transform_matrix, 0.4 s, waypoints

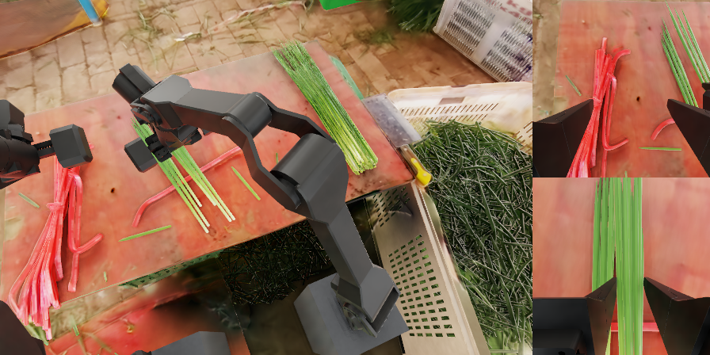R 449 53 48, 38 11 -92, 28 -96 0, 30. L 408 259 157, 45 -2 -89, -2 -100 1, 86. Camera 19 -4 608, 44 -17 -88, -36 -93 0
right matrix: 0.881 0.281 0.381 0.449 0.259 -0.960 0.109 0.053 0.396 0.002 -0.918 0.048; gripper: 0.030
left matrix: 0.891 -0.018 0.454 0.408 -0.010 -1.000 -0.019 0.259 0.454 0.012 -0.891 0.157; gripper: 0.086

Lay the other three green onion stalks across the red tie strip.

right matrix: 0.883 0.278 0.379 0.449 0.257 -0.960 0.108 0.057 0.394 0.002 -0.919 0.029; gripper: 0.029
left matrix: 0.891 -0.021 0.453 0.408 -0.013 -1.000 -0.021 0.258 0.453 0.013 -0.891 0.156
